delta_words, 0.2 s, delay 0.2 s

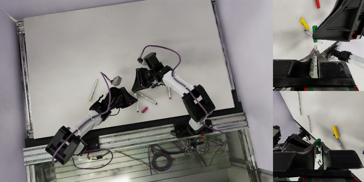R -6 1318 245, -73 67 -13, 67 74 10, 14. L -9 1315 185, 64 63 43, 66 -74 11, 9. Camera 1390, 0 99 17, 100 0 0

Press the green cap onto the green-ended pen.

R right 6 down 7 near 30 tipnear 5 ccw 2 tipright 1 close 14 L left 4 up 9 away 27 tipaway 3 ccw 3 close 9
